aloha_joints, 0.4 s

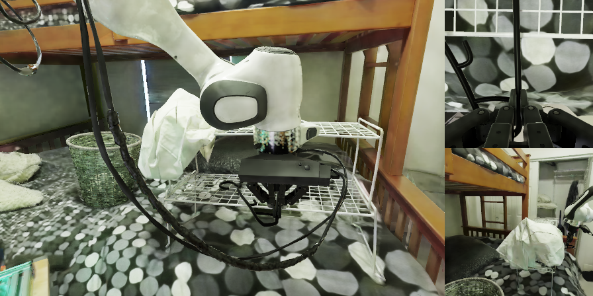R joints 3 14 -18 -122 23 142 -75, 582 -137 229, 15 11 -98, 68 -74 2, 7. Camera 213 -501 538, 51 81 -29, 84 -54 -4
[0.047, 0.246, -0.321, -2.137, 0.394, 2.480, -1.310, 0.08]

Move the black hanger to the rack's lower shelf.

[0.061, 0.293, -0.323, -2.115, 0.385, 2.515, -1.261, 0.41]
